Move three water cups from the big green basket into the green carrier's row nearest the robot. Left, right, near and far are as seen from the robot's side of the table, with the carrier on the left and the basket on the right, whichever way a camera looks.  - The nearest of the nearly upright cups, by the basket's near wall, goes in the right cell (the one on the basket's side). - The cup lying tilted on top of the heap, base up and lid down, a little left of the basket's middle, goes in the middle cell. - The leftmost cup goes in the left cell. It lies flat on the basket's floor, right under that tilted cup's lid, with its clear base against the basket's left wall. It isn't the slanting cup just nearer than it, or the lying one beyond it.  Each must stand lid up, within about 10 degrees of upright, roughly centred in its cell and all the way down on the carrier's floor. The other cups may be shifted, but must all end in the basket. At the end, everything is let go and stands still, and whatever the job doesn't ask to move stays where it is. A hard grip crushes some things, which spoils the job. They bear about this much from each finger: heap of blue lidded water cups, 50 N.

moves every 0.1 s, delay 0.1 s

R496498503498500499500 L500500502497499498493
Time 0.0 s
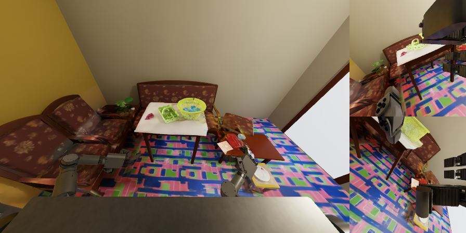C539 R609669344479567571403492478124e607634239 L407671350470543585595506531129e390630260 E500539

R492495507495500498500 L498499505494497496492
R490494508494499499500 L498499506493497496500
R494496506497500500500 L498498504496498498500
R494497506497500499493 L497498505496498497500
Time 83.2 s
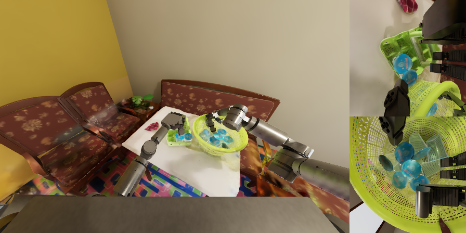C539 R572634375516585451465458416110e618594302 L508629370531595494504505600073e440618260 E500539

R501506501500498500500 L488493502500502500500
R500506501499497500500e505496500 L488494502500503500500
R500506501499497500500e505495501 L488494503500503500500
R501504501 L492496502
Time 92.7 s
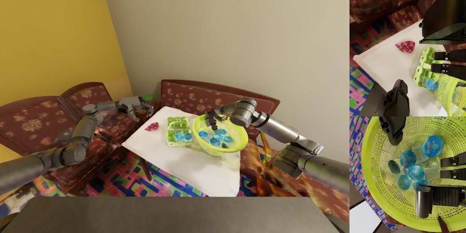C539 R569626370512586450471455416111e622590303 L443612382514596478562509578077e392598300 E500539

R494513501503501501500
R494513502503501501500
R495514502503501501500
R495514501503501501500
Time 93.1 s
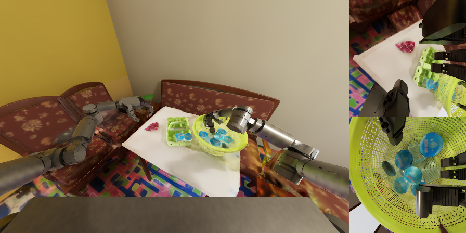C539 R567632371510588453469458415111e621595300 L443612382514596478562509578077e392598300 E500539

R495513501503501501500e493520492
R496514500503501502500e493522490
R496515500504501502500
R497515500504501502500
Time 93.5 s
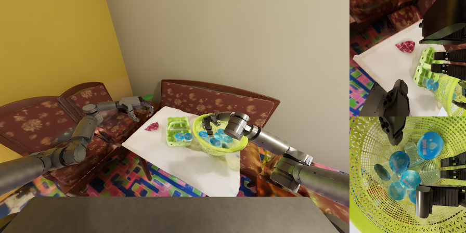C539 R565638371508590457469461413111e620602297 L443612382514596478562509578077e392598300 E500539

R498514500504501502500
R496512497505502502487
R492511495506502502487e491526482
R492511495507502502500e490527480
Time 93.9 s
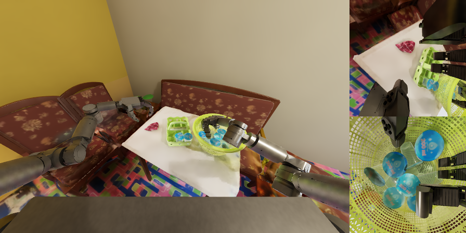C539 R563643371503593464468467411096e619609292 L443612382514596478562509578077e392598300 E500539

R492510495506502503500
R493510497508502504489
R491511498511503505489
R493510498509503504500
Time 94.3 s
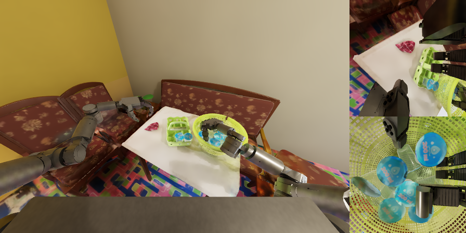C539 R559647369498597475467476409085e617619283 L443612382514596478562509578077e392598300 E500539

R496509499511504504496
R497509501515505506500e486528459
R497509501513504505493
R498508502509503504500
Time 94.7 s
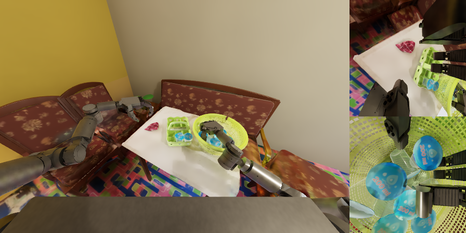C539 R556650369488599494463490408077e613629270 L443612382514596478562509578077e392598300 E500539

R497504507505501502490
R497502510501500500493
R498501505500500500480
R499500501500500500478
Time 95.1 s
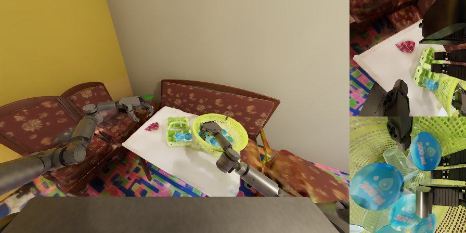C539 R556652372486599500462495408053e609632266 L443612382514596478562509578077e392598300 E500539

R500501500500500500508
R500500500
hold
hold
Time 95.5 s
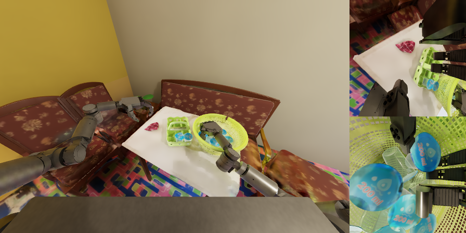C539 R555652372485599500462495408043e609632266 L443612382514596478562509578077e392598300 E500539

hold
R500495501
R500488501
R500491500
R500490500
R500488500
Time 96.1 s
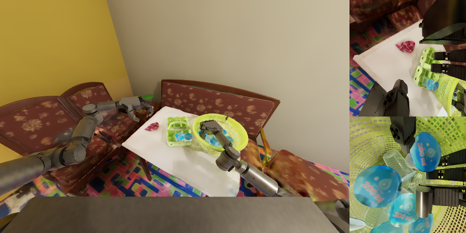C539 R555649372484599500462494408043e609631268 L443612382514596478562509578077e392598300 E500539

R500485500
R500487500
R501487500
R501486500
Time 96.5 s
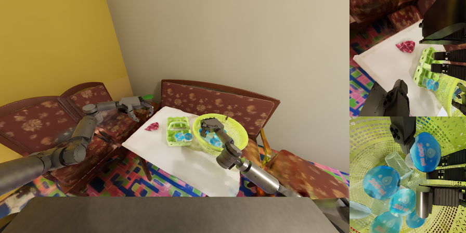C539 R555643372485599500461494408043e610630270 L443612382514596478562509578077e392598300 E500539

R500486500
R500486500
R501485500
R501487500
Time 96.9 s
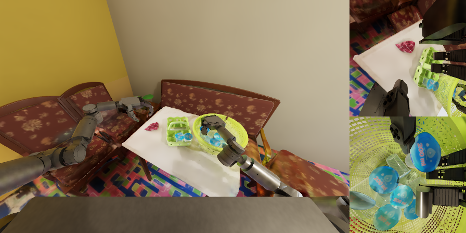C539 R556637373485599500461494408043e610628273 L443612382514596478562509578077e392598300 E500539

R500487500
R500486500
R500486500
R500486500
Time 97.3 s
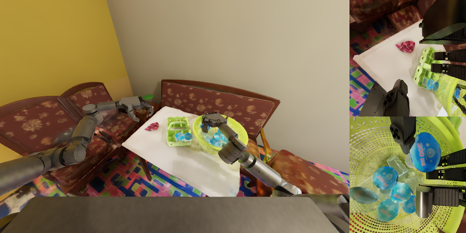C539 R556631373485599500461494408043e610626276 L443612382514596478562509578077e392598300 E500539

R500486500
R500485500
R500485500501499500500
R499485500
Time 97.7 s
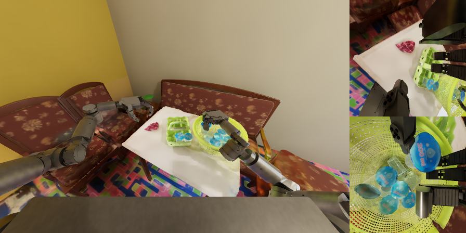C539 R556625373485599500461494408043e610624279 L443612382514596478562509578077e392598300 E500539

R499486500
R499486500
R498486500500499501500
R498485500
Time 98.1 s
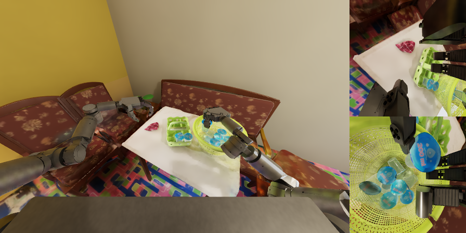C539 R556620373485599501462495408043e610622282 L443612382514596478562509578077e392598300 E500539

R499485500
R499486500501500501500
R499489500
R498489500
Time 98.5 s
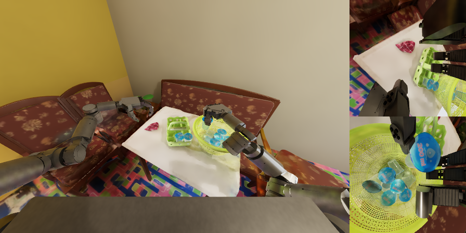C539 R556614373484599501463495407043e610620285 L443612382514596478562509578077e392598300 E500539

R496487500501499500500
R495486500
R495486500500498501500
R495485500
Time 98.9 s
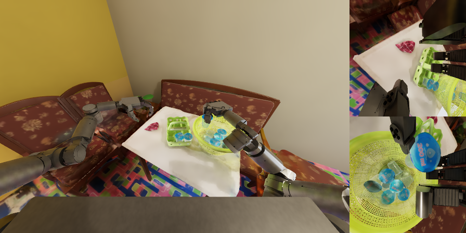C539 R554609373484599502464496407043e608617288 L443612382514596478562509578077e392598300 E500539

R495486500e491497505
R495486500501499500500e490498504
R496489499
R498495500
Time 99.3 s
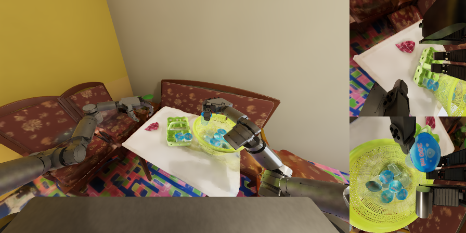C539 R552603373484599502466496406043e606615290 L443612382514596478562509578077e392598300 E500539

R499499500
hold
hold
R491501500500499501500e494501500
R468504501499496500500e477501501
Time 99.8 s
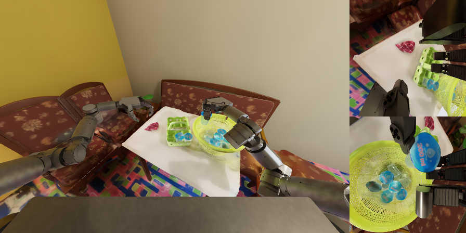C539 R551602372483599502466496406043e603615291 L443612382514596478562509578077e392598300 E500539

R442505500499493500500e459499502
R428502496500490500500e451497501
R432498494500490499500e455494499
R453497494500494500500e469494500
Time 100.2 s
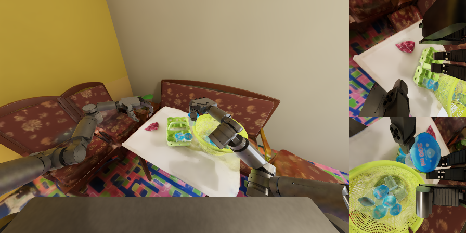C539 R528604372483599498477495403043e590614291 L443612382514596478562509578077e392598300 E500539

R481497497e488498499
R496499499
hold
hold
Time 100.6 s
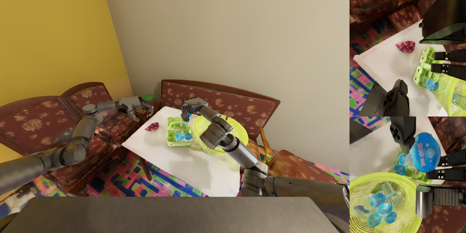C539 R519603370484599498480495402043e582613291 L443612382514596478562509578077e392598300 E500539

hold
R497503501e499501499
R489513504e496503496
R478524506e491505493
R468534505e487507490
R462540502501499500500e484507488
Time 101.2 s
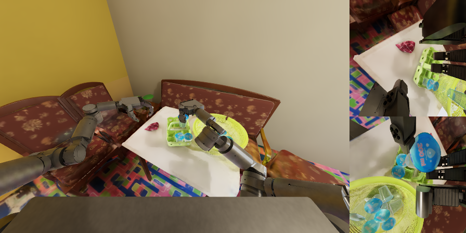C539 R513610372484599498480495402043e580614289 L443612382514596478562509578077e392598300 E500539

R460543497501497499500e484507487
R462541492500495499500e486506488
R468533490500495499500e488504490
R480521492500496499500e493502494
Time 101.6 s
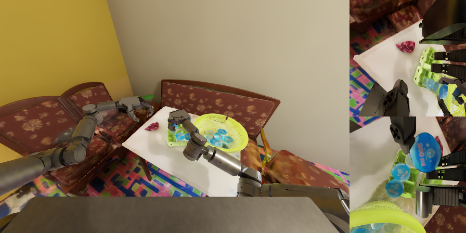C539 R497628371485599498484495401043e574617284 L442612382514596478562509578077e392598300 E500539

R492508496e497501498
R498501499
hold
hold
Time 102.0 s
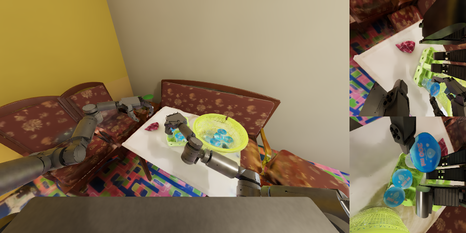C539 R493632369486599497487495401043e573618283 L442612382514596478562509578077e392598300 E500539

hold
R499506500
R499512499
R499514499
R499513499e491506487
R500513499e490507485
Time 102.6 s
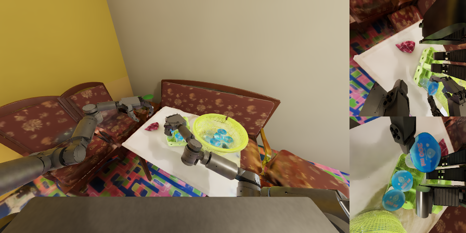C539 R493635369485599498487496401043e573619281 L442612382514596478562509578077e392598300 E500539

R498513498
R499514499
R500510500
R500511500
